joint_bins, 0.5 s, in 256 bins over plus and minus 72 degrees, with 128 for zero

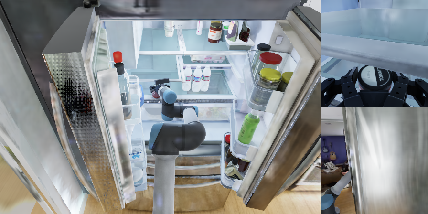R joints -183 -41 65 -183 -70 -7, 940 170 291, 89 29 -34, 31 -95 -1, 61. Camera -268 146 1106, 77 0 -64, 0 -100 0

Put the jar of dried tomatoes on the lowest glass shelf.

128 129 127 129 127 128 233
